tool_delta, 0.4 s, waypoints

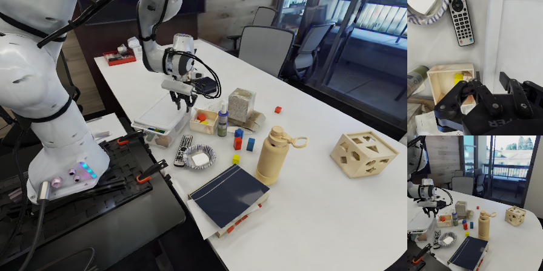R -105 545 826, -8 100 1, -93 -8 36, 46. Camera 684, 0 66 75, 100 0 0

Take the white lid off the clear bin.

R497502516498497500501
